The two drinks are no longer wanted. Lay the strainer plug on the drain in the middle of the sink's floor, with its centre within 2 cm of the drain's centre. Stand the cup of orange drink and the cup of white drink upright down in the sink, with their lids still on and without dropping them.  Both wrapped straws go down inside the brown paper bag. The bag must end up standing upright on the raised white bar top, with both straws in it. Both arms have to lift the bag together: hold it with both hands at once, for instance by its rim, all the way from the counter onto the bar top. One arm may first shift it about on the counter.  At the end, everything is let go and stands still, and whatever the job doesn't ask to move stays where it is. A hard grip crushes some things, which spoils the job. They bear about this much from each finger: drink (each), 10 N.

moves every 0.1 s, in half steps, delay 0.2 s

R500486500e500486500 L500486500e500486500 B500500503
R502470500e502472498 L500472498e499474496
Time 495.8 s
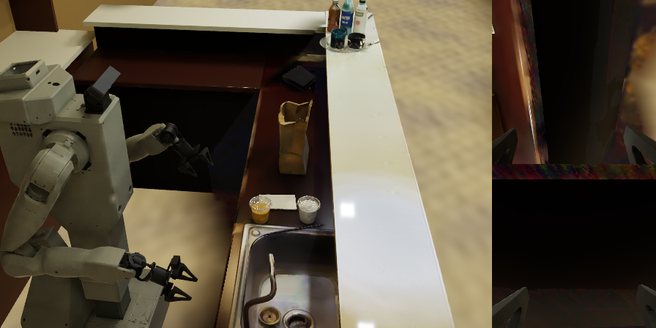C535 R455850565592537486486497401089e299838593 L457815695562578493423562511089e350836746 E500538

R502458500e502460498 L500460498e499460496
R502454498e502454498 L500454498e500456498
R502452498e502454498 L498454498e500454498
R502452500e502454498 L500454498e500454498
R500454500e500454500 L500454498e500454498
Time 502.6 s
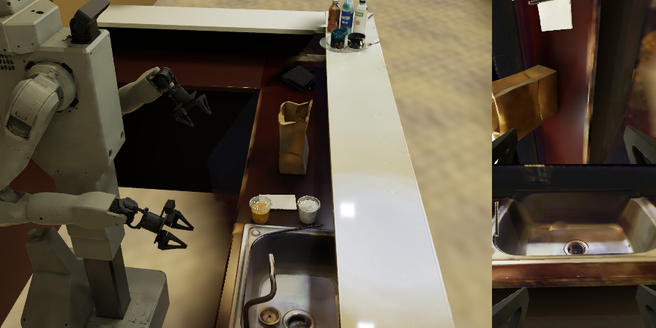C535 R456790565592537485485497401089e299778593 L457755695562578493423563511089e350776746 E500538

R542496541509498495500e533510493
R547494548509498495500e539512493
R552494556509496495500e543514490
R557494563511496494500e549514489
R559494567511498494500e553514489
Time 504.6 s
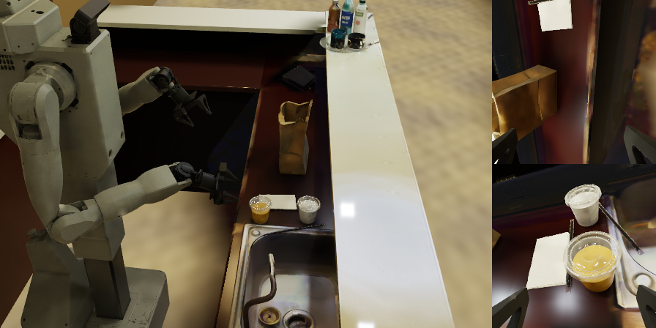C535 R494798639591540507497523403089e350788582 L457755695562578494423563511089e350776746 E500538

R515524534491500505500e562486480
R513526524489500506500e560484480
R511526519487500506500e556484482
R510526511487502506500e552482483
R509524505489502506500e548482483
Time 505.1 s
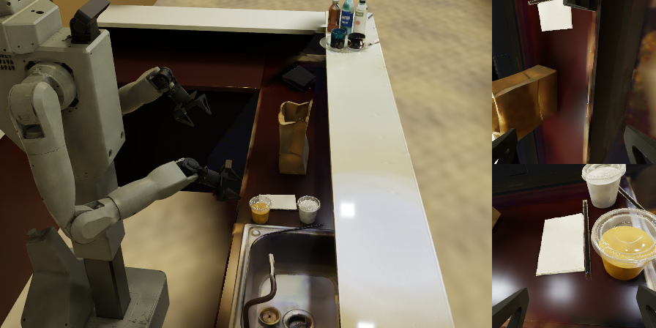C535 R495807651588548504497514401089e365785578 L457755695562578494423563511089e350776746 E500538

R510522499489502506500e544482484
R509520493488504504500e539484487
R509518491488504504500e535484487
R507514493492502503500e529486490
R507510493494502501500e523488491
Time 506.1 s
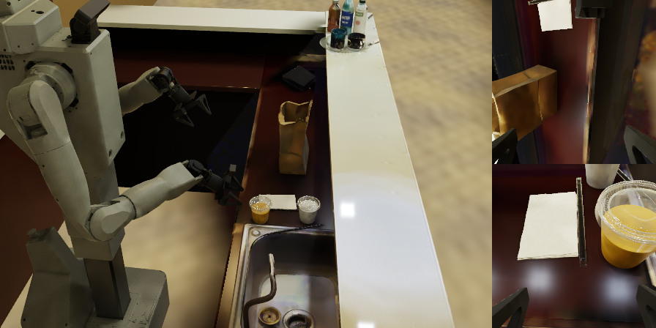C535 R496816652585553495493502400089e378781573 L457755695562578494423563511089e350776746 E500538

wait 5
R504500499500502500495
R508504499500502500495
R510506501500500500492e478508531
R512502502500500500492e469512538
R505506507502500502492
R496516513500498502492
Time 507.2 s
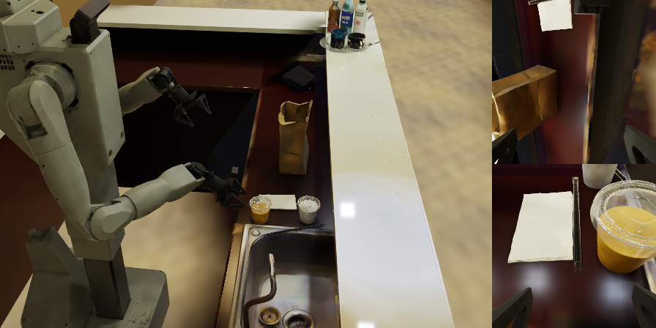C535 R501816648585552493492500400078e378782575 L457755695562578494423563511089e350776746 E500538

R501514506500500500492e476508531
R508508501500500500492e473508540
R501510508502500502492
R500510512502498502492
R507508505500500500492e486502530
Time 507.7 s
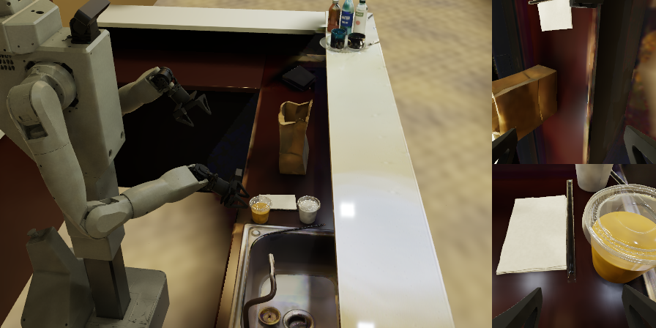C535 R502820649585553493492500400062e374784582 L457755695562578494423563511089e350776746 E500538

R510506503500500500492e485502536
R503506506502502502492
R499508510500498502492
R503508506500498500492
R510508501500500500492e488500530
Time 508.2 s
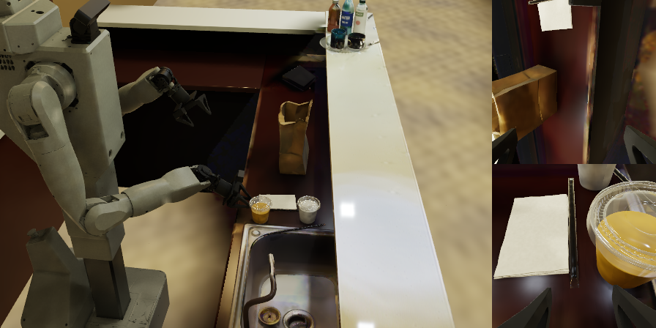C535 R504821649585553493491501400048e372784587 L457755695562578494423563511089e350776746 E500538

R512506500500500500492e486500534
R507506509502500502492
R502510512500498500492
R504506503500500500492
R508506499500500500492
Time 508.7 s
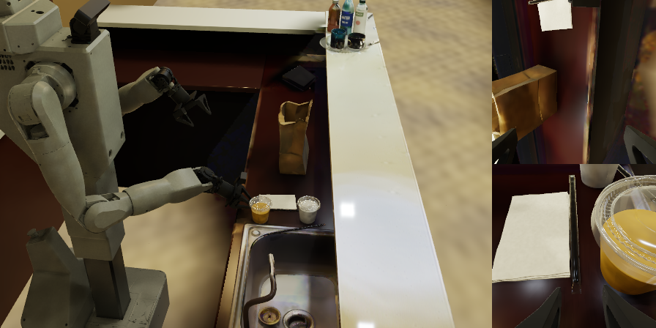C535 R506824649585553493492501400032e371785591 L457755695562578494423563511089e350776746 E500538

R508506503502500498492e495498521
R510506503500500498492e495498521
R507506507502500500495
R505504505
R501506504
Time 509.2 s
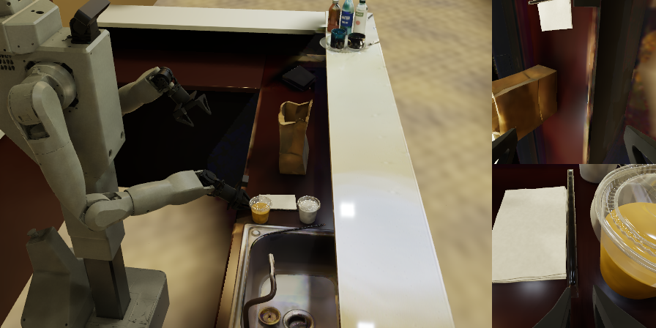C535 R509827648585553493492500400017e372785594 L457755695562578494423563511089e350776746 E500538

R500506502
R500508502
R500500500
R500500500
hold
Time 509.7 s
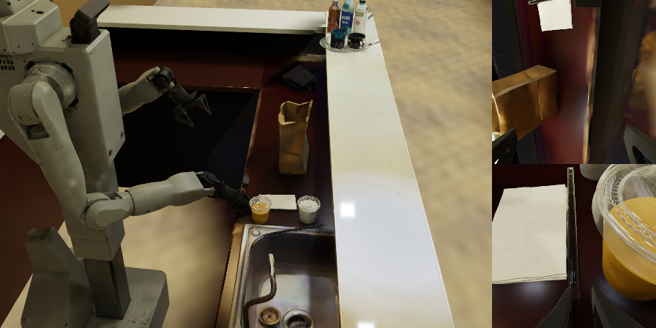C535 R509828648585552493491500400017e372784595 L457755695562578494423563511089e350776746 E500538

hold
R499500508
R500500512
R508498511
R513500506
R515500504
R514498502
R514500500
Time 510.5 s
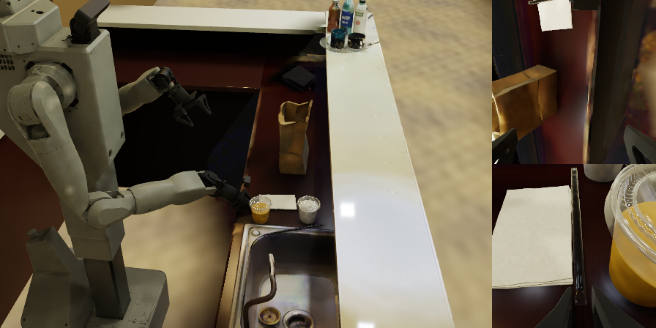C535 R510828650585553493492500400016e374784596 L457755695562578494423563511089e350776746 E500538

R514500500
R510500501
R504500501502498502495
R500500500502498502495
R498500502500500500494
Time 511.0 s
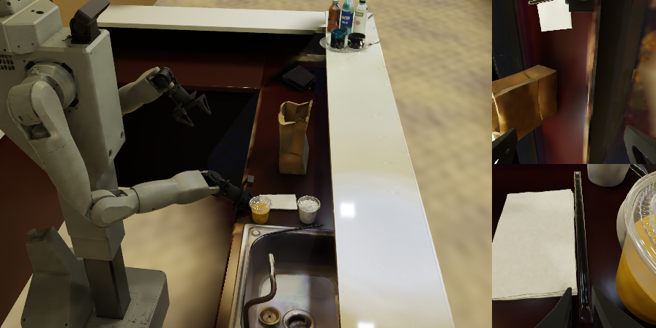C535 R513828650585553494493500400016e376783597 L457755695562578494423563511089e350776746 E500538

R498498500500500500495
R498498500500500500495
R500498498500500500495
R500496500500500500495
hold
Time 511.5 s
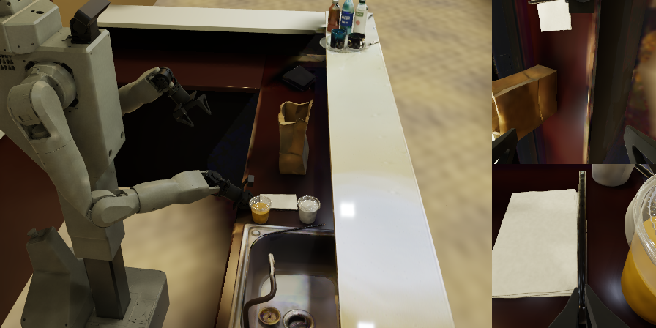C535 R513828651585553495494501400005e376783596 L457755695562578494423563511089e350776746 E500538

R500496500500500500506
hold
R500496500
hold
hold
R500496500
R500496500
hold
R500496500
hold
R500496500
hold
hold
hold
R502496500
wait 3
R499468506498498500500 L517492524493502507500
R500438512498494500500 L534486546484504514500
R502430516500492500500 L541484553484502516500e549472552
R502426518500490500500 L543482549486502514491e551460568
R502422516498488500500 L539482551484506516491e550454572
R503424510496490501500 L543480565488502514500
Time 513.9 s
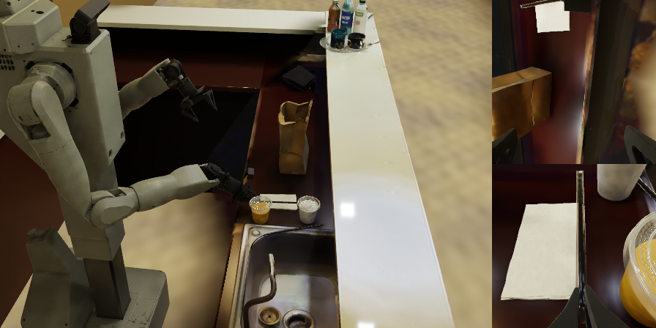C535 R513820653584554498498500400005e376783595 L462754701554582483417556506087e355775748 E500538

R501420510496482501500 L544482557486502516496
R498420512494474503500 L544480555482504519500e545458550
R501430504494476501500 L539480547484504514500e535446566
R502438498492476501500 L542478561486502514495e534440570
R499442504492472503500 L545478567484502516495
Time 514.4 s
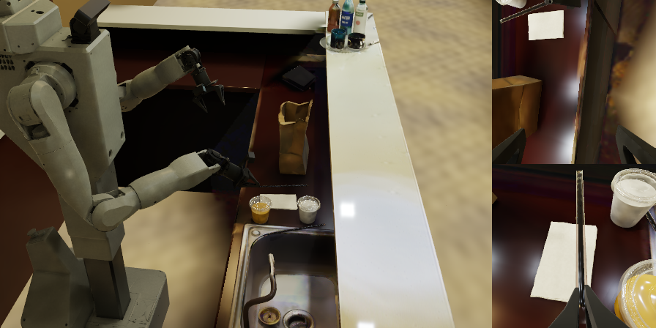C535 R512803656582557508513496401005e380782589 L470751713540586468410543502075e366768759 E500538

R496450503492476501500 L539482553486502514500
R502448498494476501500e546470433 L541480551486502514496e534448546
R498450502492472503500e556460424 L539478551482504517500e534432560
R501452496492476501500 L538480555486504516500e531426562
R507446489492478499500 L546478569488502516495
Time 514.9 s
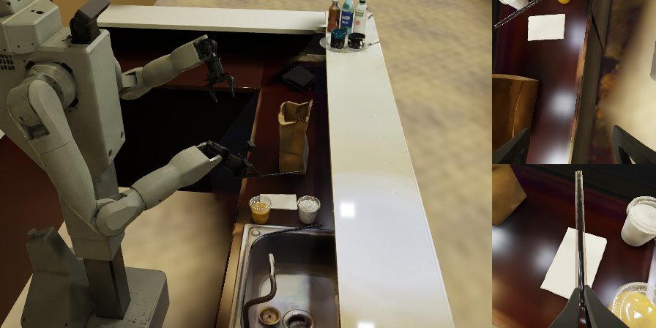C535 R509794659574562525539491408005e388777575 L479748725525584452404528500066e375758770 E500538

R501448496492474501500 L544474559484504516495
R498454500492474503500e561440429 L539476547484504514500e535440538
R502454498492476501500e569428424 L541478553485502512495e530428544
R505448495492472501500 L538478559484504518495
R509444491492476499500 L541474565488502516500
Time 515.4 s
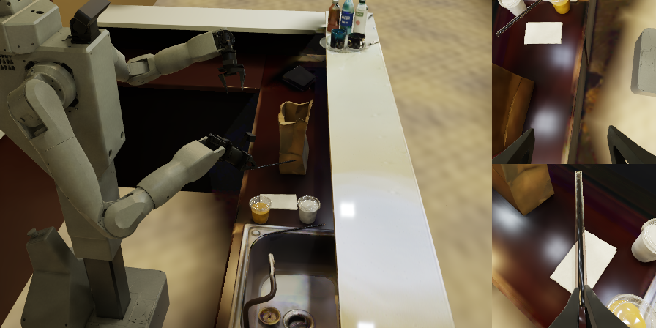C535 R508785659566566535557486419005e400767561 L488745737512579440401515500059e384745779 E500538

R509444491492478499500e563416441 L546468560485502512495e544432526
R500450500492474501500e566404439 L543466553482504513495e543410537
R493456505493470505500e567398443 L540476559486502514500
R503436496490468501500e571382442 L532468554495496505500
R505424495490462501500e575364443 L517464524e506436527
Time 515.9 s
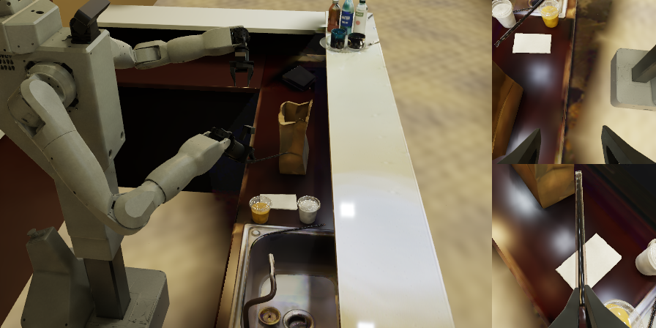C535 R507779660557570543571484432005e412753550 L496745748498571430400500503051e391732786 E500538

R506416497488456502500e578348449 L502480500e494438529
R502412500486452504500e579334457 L499496504
R498412498485446506500e578320463 L499490508
R496408497483442508500e575310472 L503490504e496456517
R497402492481440507500e572304482 Le495444521
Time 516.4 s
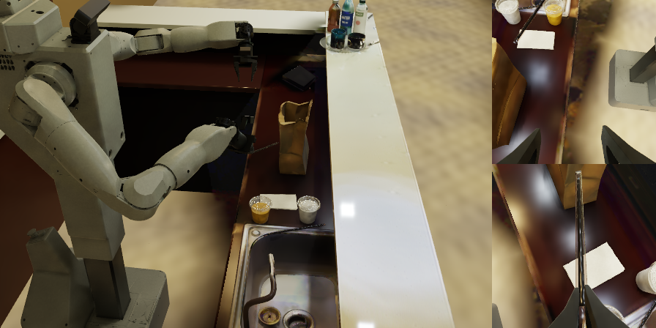C535 R505768661544574552586483451005e424733542 L499741754499571430400500501051e392720791 E500538

R499392492479436507500e568302493
R497388490479432507500e563306504 L503482510
R493384493477430507500e558314514 L502488502e498454514
R493382493477428507500e552328525 Le496452517
R491378495477428507500e547344536 L499498504
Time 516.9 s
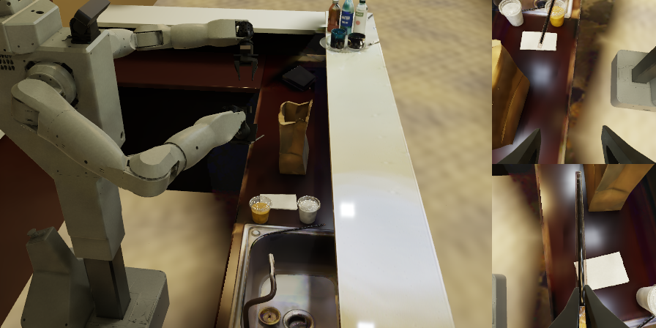C535 R503758662522580556597486481005e434709540 L499740753499570429400501501051e392715793 E500538

R491384495477432507500e542368543 L503488504
R496394497478442505500e532398542 L502496498
R500416500484458502500e523432537 L497504496e499468508
R503446508492474499500 Le499464508
R497470506496484501500 L501492504
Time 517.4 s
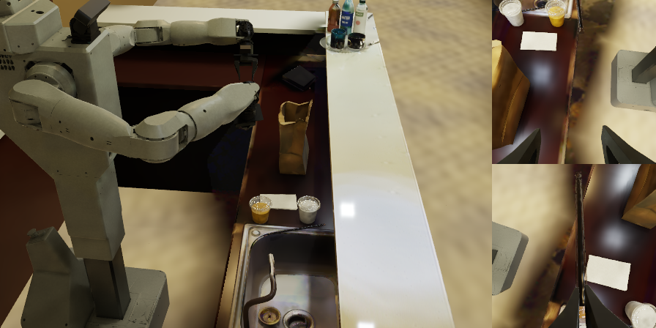C535 R500741661495587548597493523005e440690545 L499741753499570429400500501051e391711795 E500538

R492488501496486503500e506502511 L505484505
R498488500496490501500e503510510
R498488502498490502500 L496506497
R496486501498490502500 L497506496e501478504
R497482504498488500500 Le501476504
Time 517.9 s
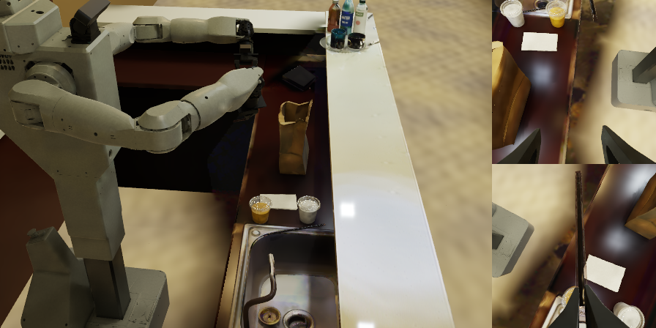C535 R500733662488589544593494536005e443686550 L499740753500570429400501501051e391707796 E500538

R498484502498492500500 L503488504
R500488502e503506506 L504484503
R498496500e500510502
L497508496
L498502498
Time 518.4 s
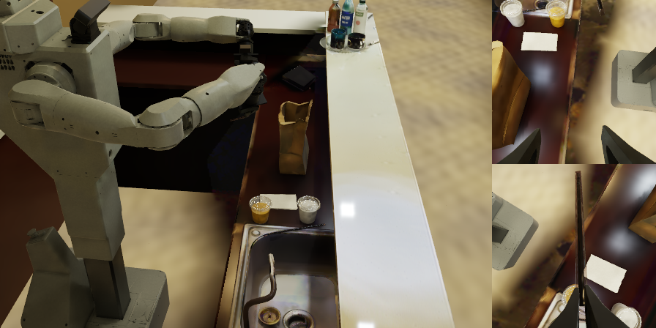C535 R500731662486589543591494541005e443685551 L499739754500571429400501501051e391705796 E500538

hold
R498496502 L500496500
R500496502
hold
hold
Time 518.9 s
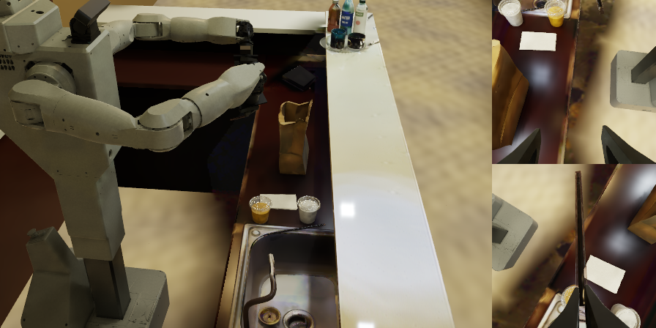C535 R500731662486589543591494541005e444686551 L499741753499571429400500501051e391705796 E500538

hold
hold
L500496500
hold
L500496500
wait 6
R500496500
R500496500
hold
hold
hold
B505501501
B510502503
B514503504
B518504505
B519505506
B520505506
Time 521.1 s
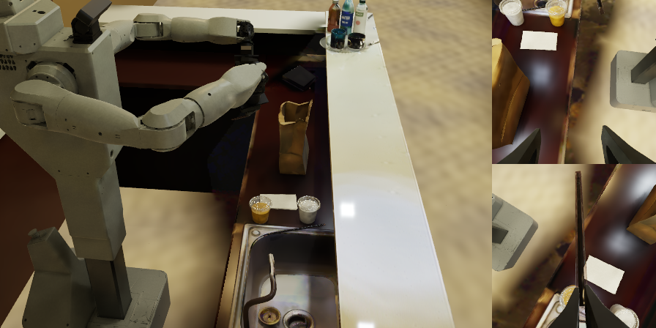C535 R501731663486589543591495541005e446686552 L500741754500570429400500501051e392705797 E500538

B520505506
B520505506
B520505505
B520505505
B520505505
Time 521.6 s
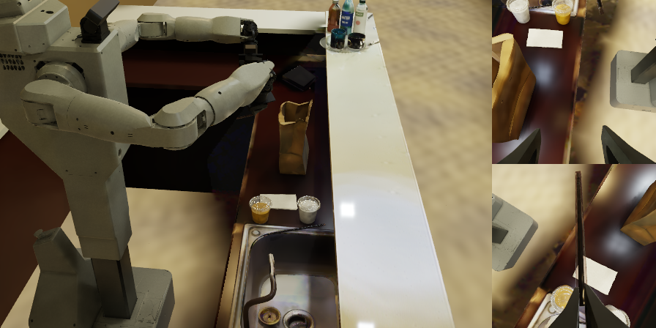C535 R507731666485589542590495543005e453686554 L505741757501570429400500499051e396705798 E500538

B520505506
B520506506
B520506506
B519506505
B519505505
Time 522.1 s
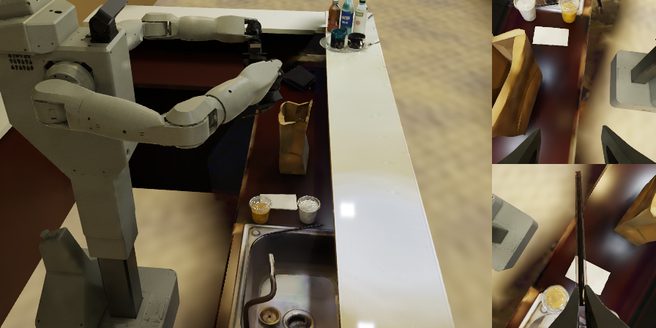C535 R513731668485589542590495544005e461686556 L509741759502570429400500498051e400705799 E500538

B519505505
B520505506
B520505506
B520505506
B520505506
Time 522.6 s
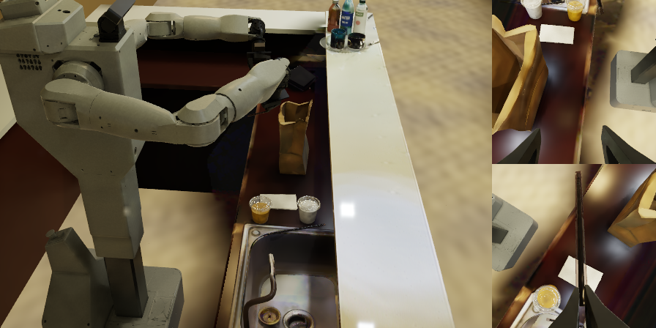C535 R520731672484589542589495545005e469686558 L514741763503570429400500496051e404705800 E500538

B520505505
B520505505
B520505505
B520505505
B520505506
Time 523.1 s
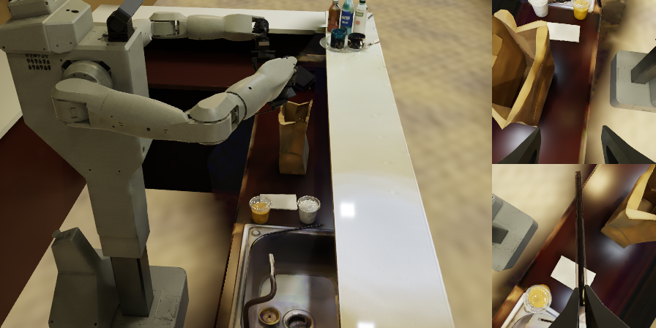C535 R526731675483589542588495547005e477686561 L519741766504570429400500495051e408705802 E500538

B520505506
B520505505
B519505505
B519505505
B519505506
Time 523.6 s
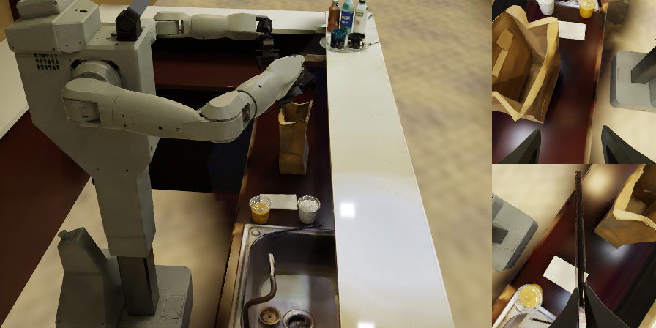C535 R532731678483589541588495548005e485686563 L524741768505570429400500493051e412705803 E500538

B520505506
B520505506
B520505506
B520505505
B520505505
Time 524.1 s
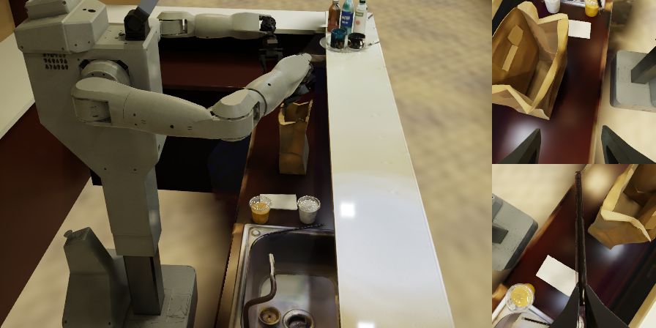C535 R537731681482589541587495549005e492686565 L528741772506570429400500492051e416705804 E500538

B520506505
B520506505
B520506506
B520505506
B520505505
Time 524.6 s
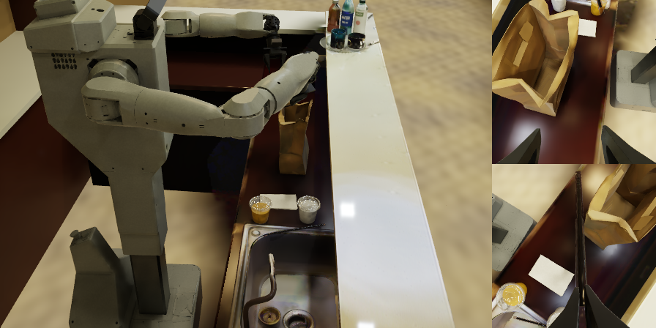C535 R543731684482589541586495551005e499686568 L533741775507570429400500490051e420705806 E500538

B520505506
B520505506
B520505505
B520505505
B520505505
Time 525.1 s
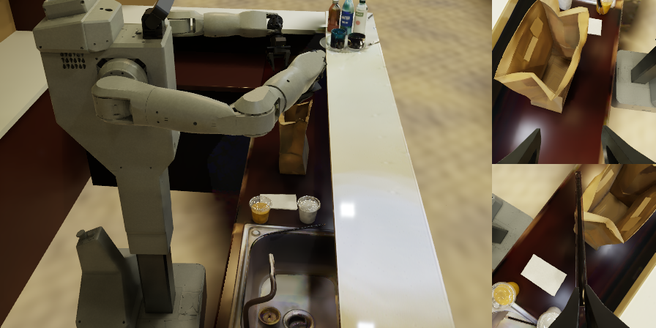C535 R549731688481589541585495552005e507686571 L537741778508570430401500489051e424705807 E500538

B520505505
B520505506
B519505506
B519505506
B519505506
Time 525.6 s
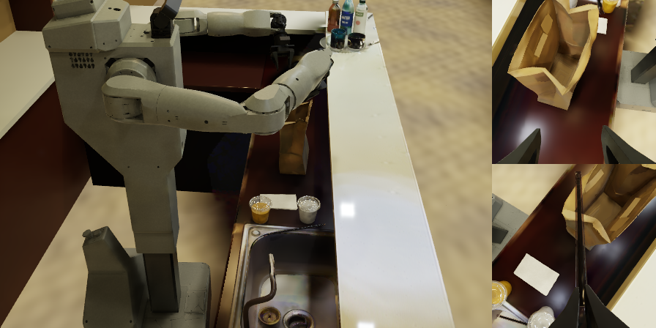C535 R554731691480589540585495553005e514686573 L541741781509570430401500488051e428705809 E500538

B520505505
B520505505
B520505505
B520505505
B520505506
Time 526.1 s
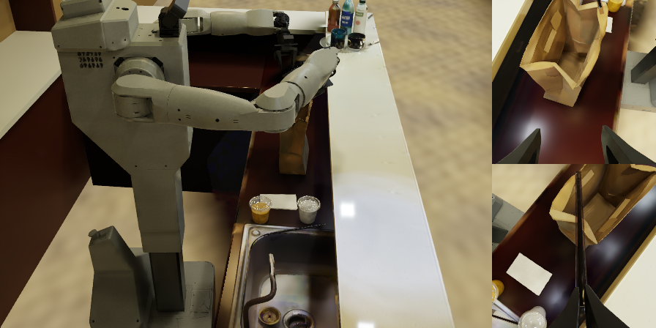C535 R560731694480589540584495554005e521686576 L545741784510570430401500486051e432705811 E500538

B520505506
B520505506
B520505505
B520505505
B520505505
